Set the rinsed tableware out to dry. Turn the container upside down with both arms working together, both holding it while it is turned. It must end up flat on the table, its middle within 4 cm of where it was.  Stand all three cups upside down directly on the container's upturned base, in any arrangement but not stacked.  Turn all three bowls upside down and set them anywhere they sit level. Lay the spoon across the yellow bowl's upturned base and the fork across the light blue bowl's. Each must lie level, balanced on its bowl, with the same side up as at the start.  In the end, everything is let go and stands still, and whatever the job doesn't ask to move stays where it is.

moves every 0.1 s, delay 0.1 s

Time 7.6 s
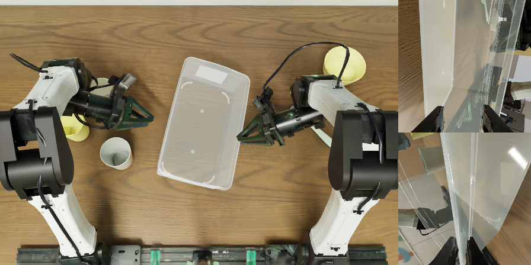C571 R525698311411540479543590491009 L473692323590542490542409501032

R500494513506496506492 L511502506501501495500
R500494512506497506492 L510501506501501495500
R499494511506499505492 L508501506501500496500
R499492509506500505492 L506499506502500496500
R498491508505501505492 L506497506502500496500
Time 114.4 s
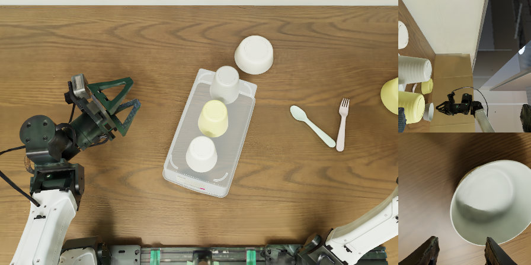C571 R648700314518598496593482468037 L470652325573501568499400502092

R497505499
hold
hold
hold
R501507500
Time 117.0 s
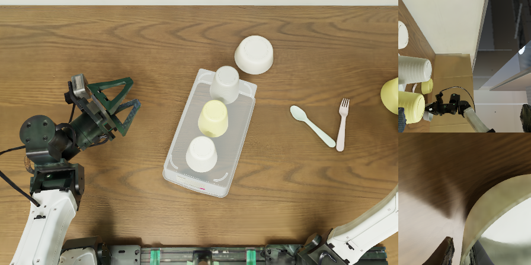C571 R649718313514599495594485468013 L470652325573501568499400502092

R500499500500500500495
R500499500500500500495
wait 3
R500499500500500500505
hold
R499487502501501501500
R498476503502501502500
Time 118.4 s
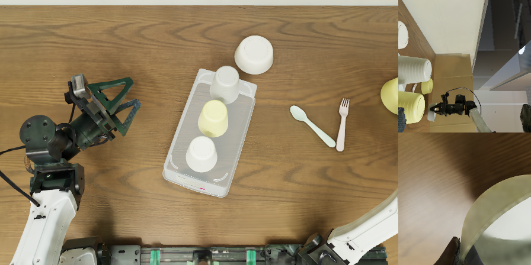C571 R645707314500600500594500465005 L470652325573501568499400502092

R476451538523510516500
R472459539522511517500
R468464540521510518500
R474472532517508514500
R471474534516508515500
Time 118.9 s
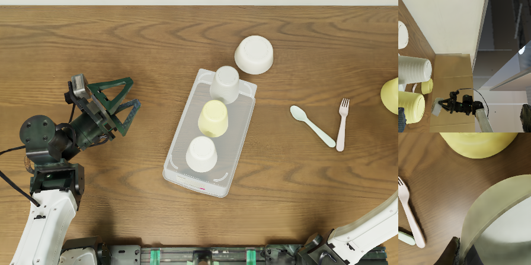C571 R637695325481596523586527457005 L470652325573501568499400502092

R467474537517508515500
R470475532515506513500
R467477533516506514500
R463477533516507516500
R467478527514506514500
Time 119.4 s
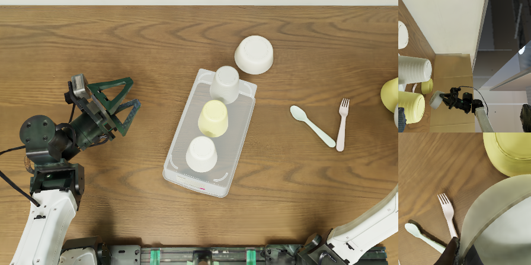C571 R628693338468585541575549456005 L470652325573501568499400502092

R463476528514506516500
R462475531516507517500
R466476526514506515500
R461476526513506518500
R460476528515506519500
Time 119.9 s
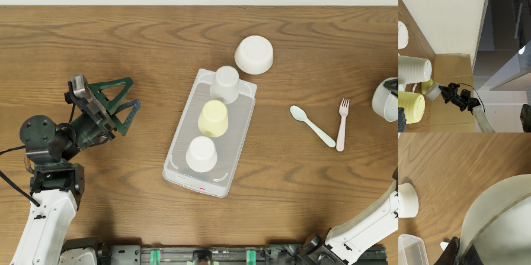C571 R619692348461574555564565459005 L470652325573501568499400502092

R465477522512505517500
R460477522511505519500
R461477526513505520500
R464477519510504518500
R460479518508504521500
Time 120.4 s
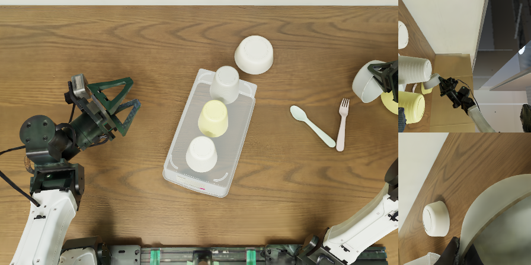C571 R610691360456555571551580469005 L470652325573501568499400502092

R461479522511505521500
R465479516508504519500
R461483514505503523500
R462483519508504523500
R467485515505503520500
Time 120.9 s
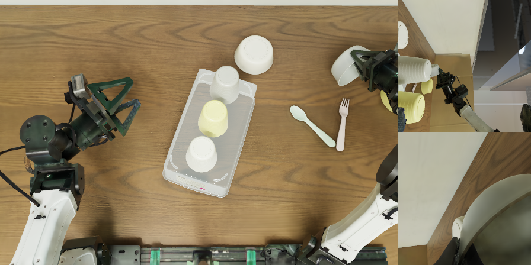C571 R600688371455532583537592484005 L470652325573501568499400502092

R464499515500502524500
R466508520502503524500
R472513517500503521500
R474529516497504523500
R479531518501507522500
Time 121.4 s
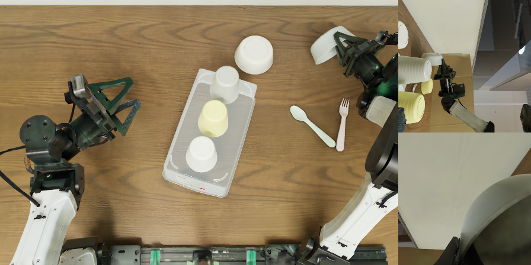C571 R587683380451508587519598501005 L470652325573501568499400502092

R485538515500507520500
R489545510495505518500
R498534503495504513500
R503520499497504508500
R505518494495503505500
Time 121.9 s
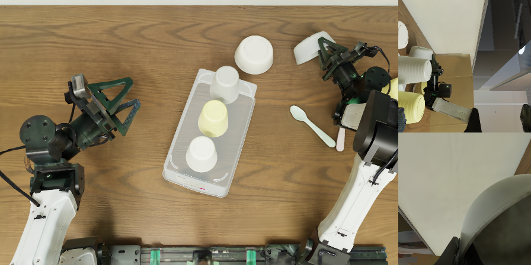C571 R582694383454496589503600506005 L470652325573501568499400502092

R507519488494502503500
R509520481493502502514
R511522476492501502505
R514521472492501502500
R512519471493500501500
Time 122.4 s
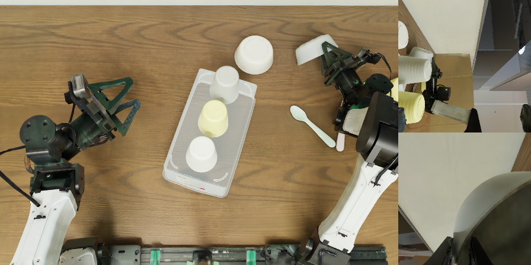C571 R585695379456496590502600505012 L470652325573501568499400502092

R510521469493500501507
R511521468493500501507
R510520471493499501509
R505512476495498499505
R500507483496497498508
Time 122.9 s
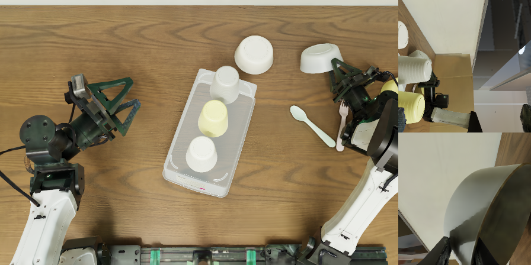C571 R591701369459502591500600498021 L470652325573501568499400502092

R499501488497498496506
R496495497497498494515
R494489505497498492512
R493488510496498490520
R493487515496499488515
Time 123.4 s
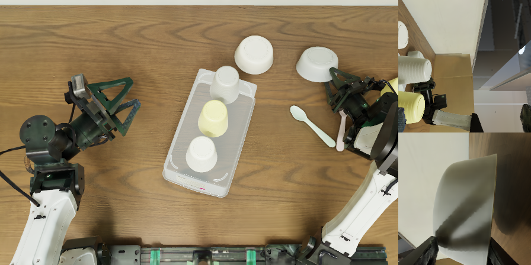C571 R591709365457516589499598482042 L470652325573501568499400502092

R494481516502499488508
R496480517502499486514
R499483516499500486514
R500481516501500487507
R500479516502500486507
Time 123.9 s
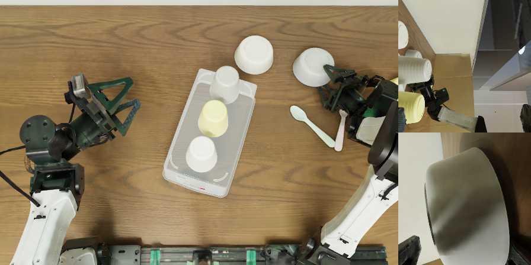C571 R589714367456532584505594467066 L470652325573501568499400502092

R500484514499500487506
R499486513498499487500
R500487512501500489500
R501490510500500489500
R501493508497500490500
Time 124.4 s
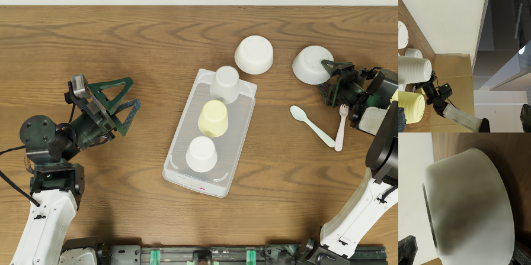C571 R588714369457542580514591460072 L470652325573501568499400502092

R501492507498501491500
R502492506500501492500
R502492506501501493500
R503492506502502494500
R503492506502502494500
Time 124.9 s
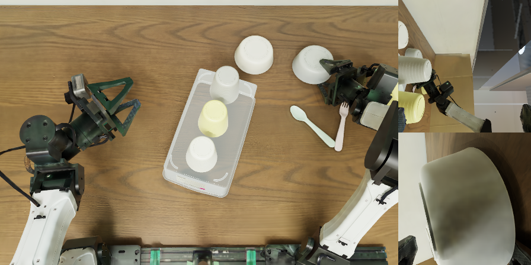C571 R588714369458546578518588457072 L470652325573501568499400502092

R503492506502502495500
R502492505502502496500
R501492504502501497500
R500492503
R499492502
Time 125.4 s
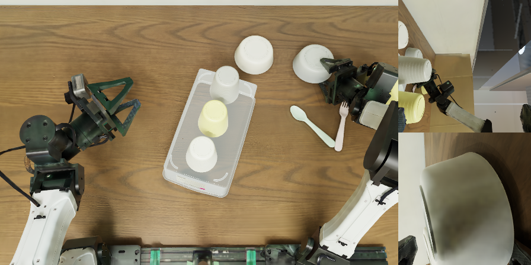C571 R589714370462549579521587456072 L470652325573501568499400502092

R498492501
R497493501
R497495500
R497497500
R497498500
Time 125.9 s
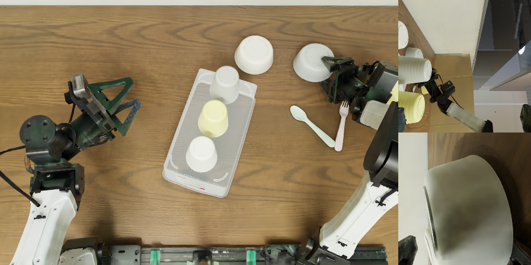C571 R589713371464549579522587457072 L470652325573501568499400502092

R497498500
R498498500
hold
hold
hold
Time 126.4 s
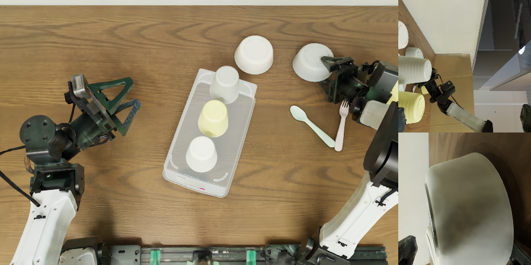C571 R589712371462548579522588457072 L470652325573501568499400502092

hold
hold
R507499488495500497500
R514497475489500495500
R519492472488500491500
R525489476489501487500
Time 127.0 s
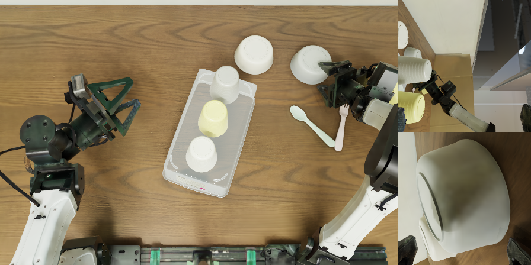C571 R587712365459556572522583448072 L470652325573501568499400502092

R524489486494500485495
R521490492497498484495
R518489492498496482490
R518486490497495480490
R519484485497493477490
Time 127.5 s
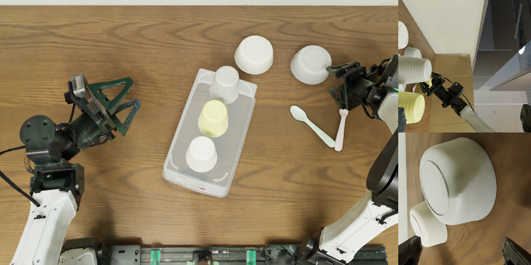C571 R590706359464567565535574443062 L470652325573501568499400502092

R519483482498491475490
R518490476498490473490
R518498471497489473490
R517506466495489473490
R515515460492490474492
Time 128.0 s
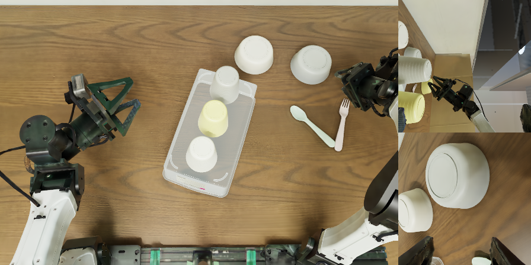C571 R594696352475575561562561450043 L470652325573501568499400502092

R514520457490490475500
R514521456490490475500
R513519456490490475500
R513518455490490475500
R513518455489490475500
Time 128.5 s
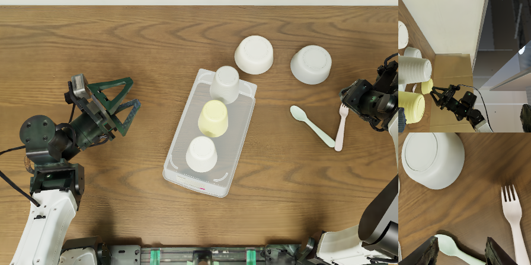C571 R596695339490583555584537459038 L470652325573501568499400502093

R513518455489491475500
R511519466490494482500
R510523469490494484500
R509527471490494485500
R507527473490495486500
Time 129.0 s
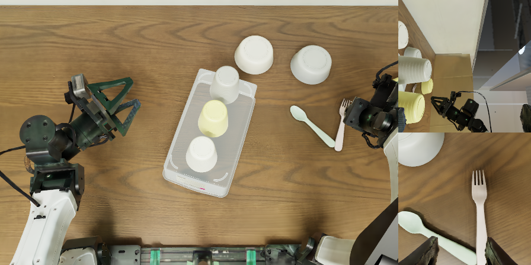C571 R599696328505585552594513469038 L470652325573501568499400502093

R507526481492497490500
R506526487493499493500
R505528488493500496500
R504529488492501497500
R503530488492501498500
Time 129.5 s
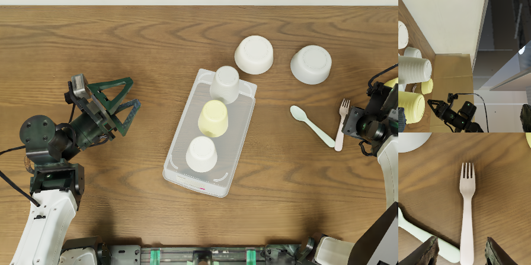C571 R601699325512585551596503473038 L470652325573501568499400502093

R502532488491501499500
R502535488491501499500
R501534487491501500500
R501531486490502500500
R500528486491502500500
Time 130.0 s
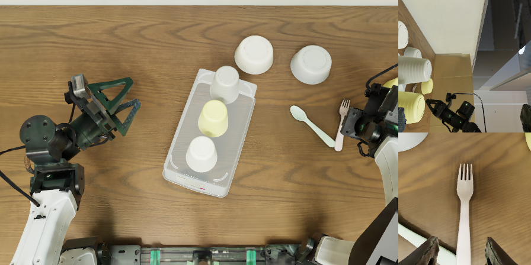C571 R601701326513584552597501474038 L470652325573501568499400502093

R501526487491502500500
R501526487491502500500
R501526487491502501500
R500521489493502501500
R501512493496501500500
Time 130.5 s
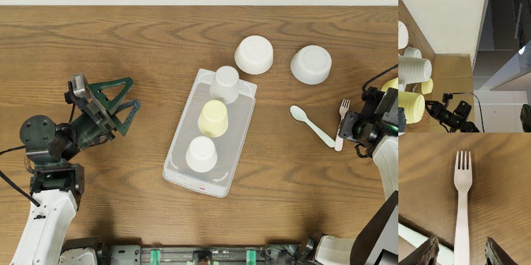C571 R601706324513587547596500474038 L470652325573501568499400502093

R501505497
R501502499
hold
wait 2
R500508503
R500515507
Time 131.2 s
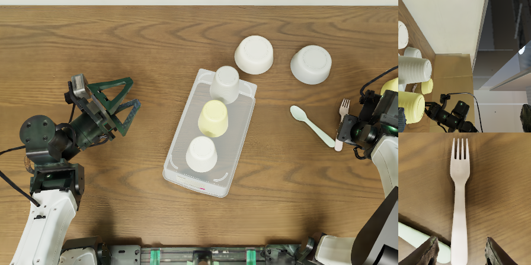C571 R602708323514588545596499473038 L470652325573501568499400502093

R500525508
R499529509
R499527507
R499524506
R499517505
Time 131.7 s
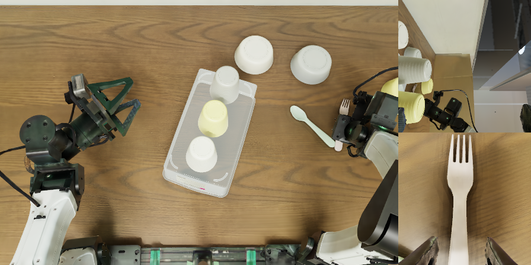C571 R602718327514588545597498474038 L470652325573501568499400502093

R499512504
R499507502500500501495
R499503501500500501495
R499501500500500501493
R499500500500501501495
